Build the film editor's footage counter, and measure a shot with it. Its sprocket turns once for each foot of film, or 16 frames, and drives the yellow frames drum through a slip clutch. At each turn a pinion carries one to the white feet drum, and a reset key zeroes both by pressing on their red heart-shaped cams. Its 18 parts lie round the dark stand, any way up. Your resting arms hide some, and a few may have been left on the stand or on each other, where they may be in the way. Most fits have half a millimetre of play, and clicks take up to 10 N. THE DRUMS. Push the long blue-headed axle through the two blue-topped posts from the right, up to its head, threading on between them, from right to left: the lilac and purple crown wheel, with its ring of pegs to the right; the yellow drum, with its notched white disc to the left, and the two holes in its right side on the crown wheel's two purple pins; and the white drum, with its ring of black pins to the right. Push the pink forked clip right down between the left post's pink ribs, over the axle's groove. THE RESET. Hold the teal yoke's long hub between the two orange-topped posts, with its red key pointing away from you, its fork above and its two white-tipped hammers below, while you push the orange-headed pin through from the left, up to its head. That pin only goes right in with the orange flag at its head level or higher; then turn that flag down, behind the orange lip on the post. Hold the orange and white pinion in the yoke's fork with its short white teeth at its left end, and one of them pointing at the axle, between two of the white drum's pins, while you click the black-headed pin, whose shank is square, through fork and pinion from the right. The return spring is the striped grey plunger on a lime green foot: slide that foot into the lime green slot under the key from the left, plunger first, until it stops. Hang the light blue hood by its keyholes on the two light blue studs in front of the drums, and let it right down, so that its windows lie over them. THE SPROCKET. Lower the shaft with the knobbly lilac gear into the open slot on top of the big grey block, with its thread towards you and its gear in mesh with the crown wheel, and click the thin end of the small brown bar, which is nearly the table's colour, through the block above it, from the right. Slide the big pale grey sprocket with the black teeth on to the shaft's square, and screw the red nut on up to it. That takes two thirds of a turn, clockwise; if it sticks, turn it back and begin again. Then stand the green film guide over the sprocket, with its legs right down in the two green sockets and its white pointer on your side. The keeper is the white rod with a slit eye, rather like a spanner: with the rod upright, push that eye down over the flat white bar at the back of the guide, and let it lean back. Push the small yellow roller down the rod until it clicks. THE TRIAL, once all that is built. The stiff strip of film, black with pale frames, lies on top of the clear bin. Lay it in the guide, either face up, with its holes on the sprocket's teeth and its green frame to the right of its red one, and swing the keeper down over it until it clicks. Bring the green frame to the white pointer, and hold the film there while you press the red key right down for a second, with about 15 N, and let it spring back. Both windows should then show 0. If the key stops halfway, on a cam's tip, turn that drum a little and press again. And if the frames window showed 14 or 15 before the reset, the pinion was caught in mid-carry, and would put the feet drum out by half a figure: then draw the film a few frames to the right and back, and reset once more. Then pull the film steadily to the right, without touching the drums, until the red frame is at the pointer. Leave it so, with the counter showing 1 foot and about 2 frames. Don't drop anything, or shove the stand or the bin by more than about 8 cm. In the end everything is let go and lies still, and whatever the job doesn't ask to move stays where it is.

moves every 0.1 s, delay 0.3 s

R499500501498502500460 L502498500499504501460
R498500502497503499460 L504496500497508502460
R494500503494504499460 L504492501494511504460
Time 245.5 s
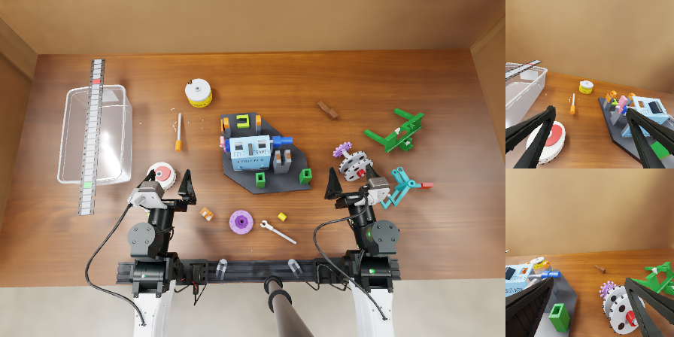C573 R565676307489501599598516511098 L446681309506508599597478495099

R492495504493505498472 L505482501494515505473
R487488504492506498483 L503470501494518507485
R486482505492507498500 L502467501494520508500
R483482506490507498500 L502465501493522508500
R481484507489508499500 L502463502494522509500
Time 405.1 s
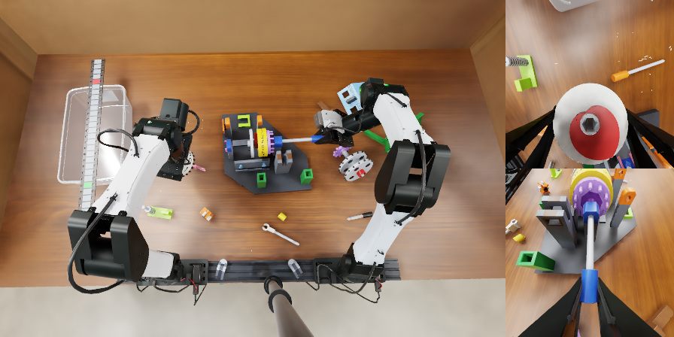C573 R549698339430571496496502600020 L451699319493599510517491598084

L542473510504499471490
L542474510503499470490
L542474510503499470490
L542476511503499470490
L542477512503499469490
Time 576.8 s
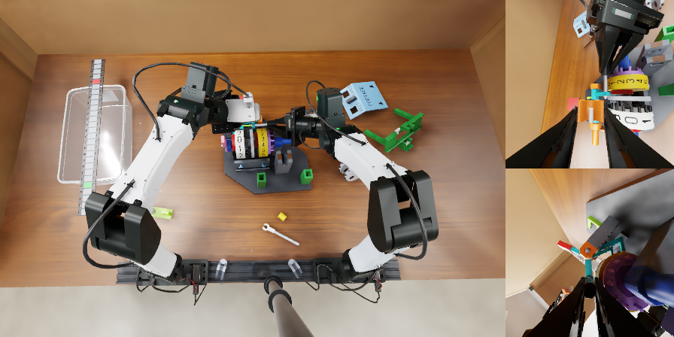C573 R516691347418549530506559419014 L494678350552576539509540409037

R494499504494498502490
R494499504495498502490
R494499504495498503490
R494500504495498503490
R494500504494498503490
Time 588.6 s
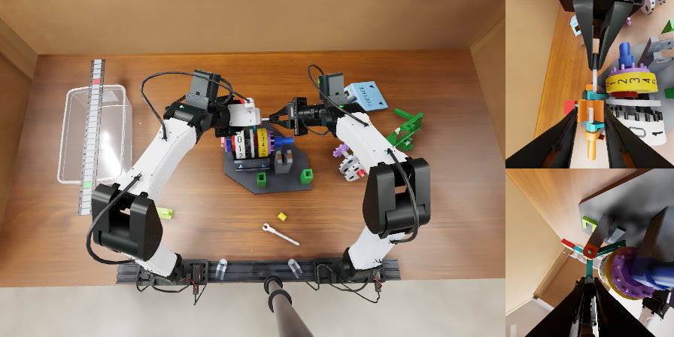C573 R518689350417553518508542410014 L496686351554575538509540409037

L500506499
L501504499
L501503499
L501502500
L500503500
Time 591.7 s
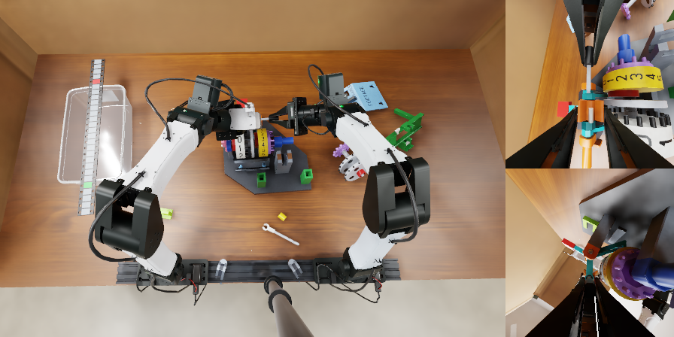C573 R518689350417553518508543410014 L496691351554575537509539408037

R496501496500499502490
R496502496
R495502496
R493502495
R491502494
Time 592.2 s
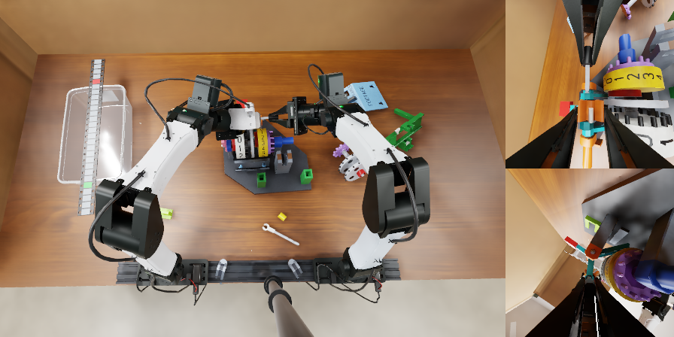C573 R517689351417552519507545411014 L496690351554575538509539408037

R489502494
R490502494
R490502494
R490502494
R490502494
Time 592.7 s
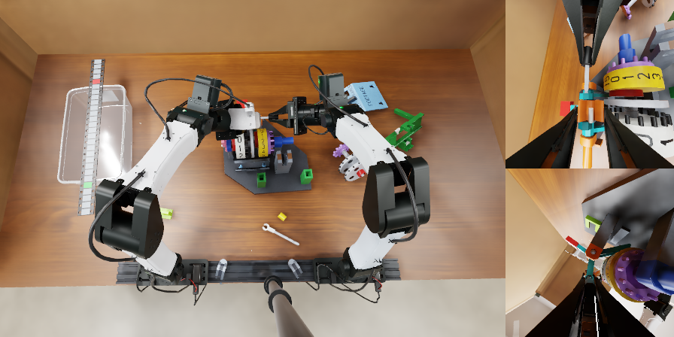C573 R517689351416551519506544410014 L496690351554575538509539408037

R490502494
R490502494
R490502493
R490502494
R490502494
R490502494
R490502493
R490502494
R490502494
R492502494499498500490 L500499501
R494502494
R495502494498498500490 L499498502
R496502495497498500490 L499497503
R497502495497498500490 L499497503
R498501497497498500490 L499495504
R499501498496498500490 L499494505
R500500498496498500490 L499494505
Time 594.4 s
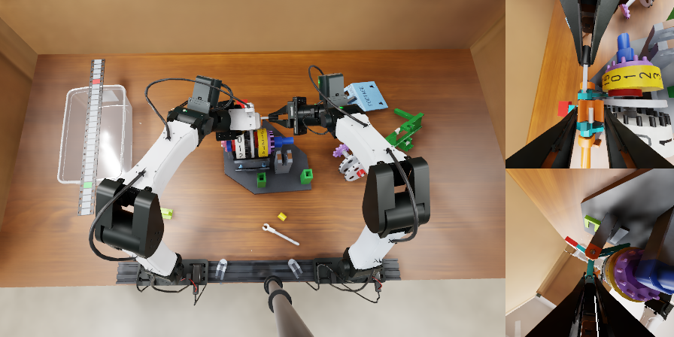C573 R517689351416551519506543410014 L496691351554576536508538408037

R501500499497498500490 L500494504
R502500500 L500495504
R502500500 L500495504
R502500500 L500495504
R502500499 L501495503
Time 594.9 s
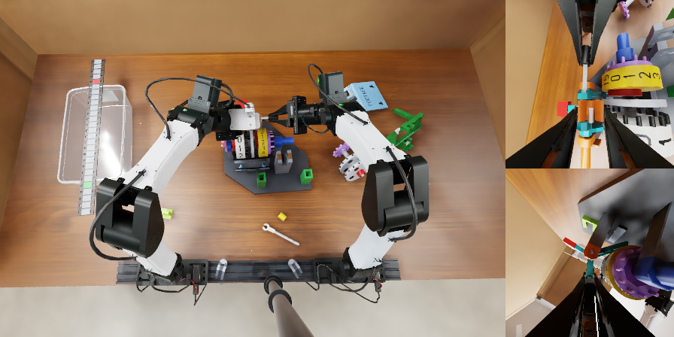C573 R517689351416552517506539408014 L496691351554576536508538408037

R502500499 L501495503
R502500499 L501495503
L500496502
R501498501
R501498501
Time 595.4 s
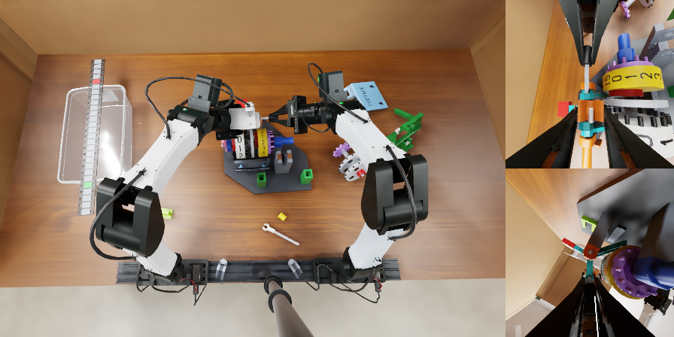C573 R517690350416552515508538408014 L496690352554575537508539408037

R500498501 L500501498
R500498501 L500501498
L500501498
L500501498
L500502498
L499502498
L499501498
L500502498
L500502498
L499502498
L499502497
L499502498
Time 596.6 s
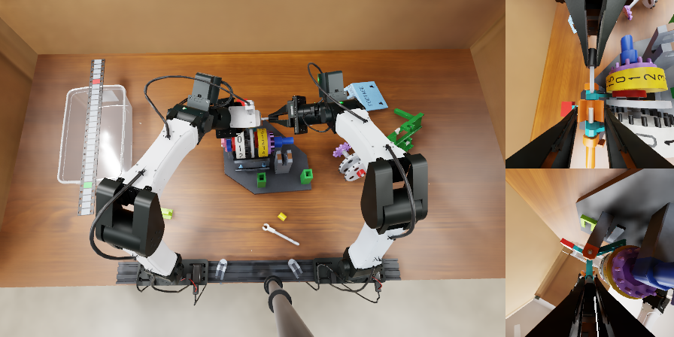C573 R517690350416552515508539408014 L496690352555575538508540409037

L499501498
R499499499
R498499499 L500501499
R496498498501499501490 L500501498
R496498498 L500501498
R496499498
R496499498 L500499498
R495499497 L500498498
R495499496 L500498499
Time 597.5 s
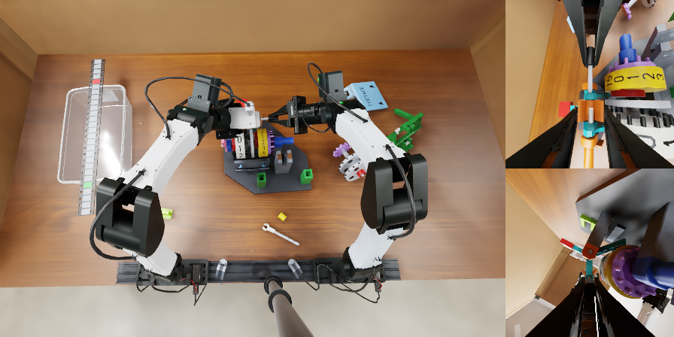C573 R517690350416552514508539408014 L496690352555575537508539408037

R495499496 L500497500
R495499496 L500498501
R495499496 L500498501
R495499496 L499498501
R495500495 L500498501
R496500495
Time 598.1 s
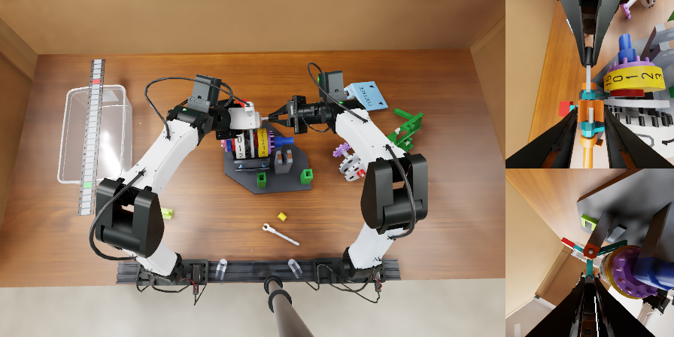C573 R517689351416552515508539408014 L496691351555575537508539408037

R496499495
R496499496
R496499496
R496499496
R497499496
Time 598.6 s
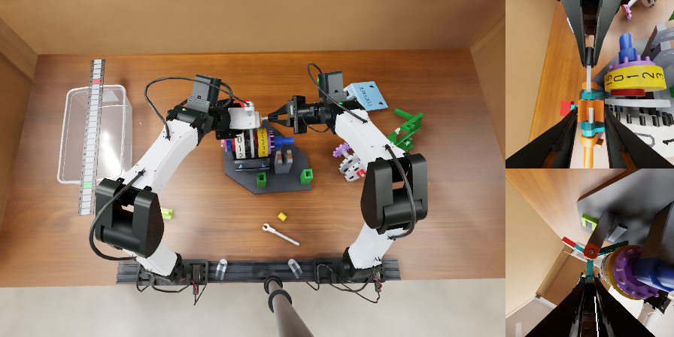C573 R517690351415551515507539408014 L495690352554575537508539408037

R497499496
R497499496
R497499497
R502498500 L500500502
R505498501 L500499503
R505498501 L500499503
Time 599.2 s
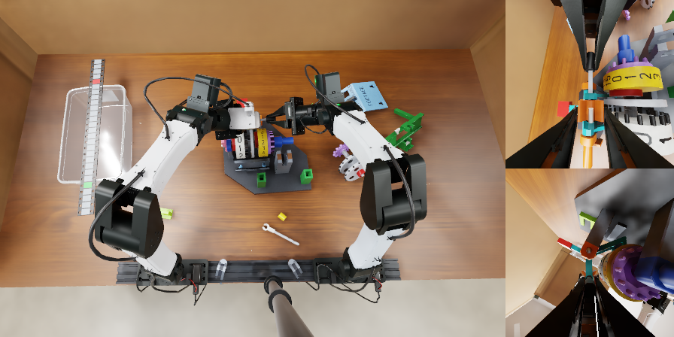C573 R515690349415552514509539408014 L496690351555575537508539408037

R504498501501501500490 L500499503
R502498501 L500499503
R499498501502501501490 L500499503
R497498501 L499500503
R496498501 L499500503
R494498500 L499500502
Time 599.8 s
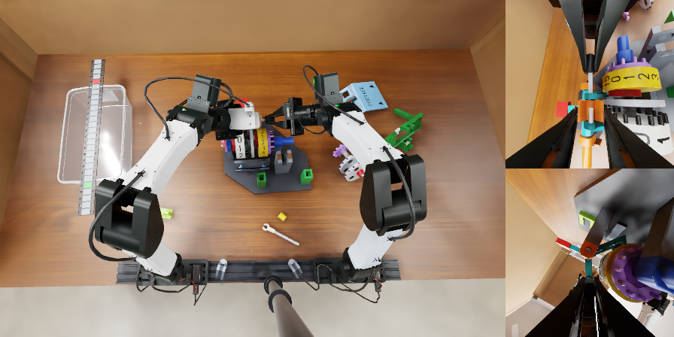C573 R515690349416552515508540409014 L496690351555575536508539408037

R493499500501500500490
R491499499
R490500499
R489500498
R490500498
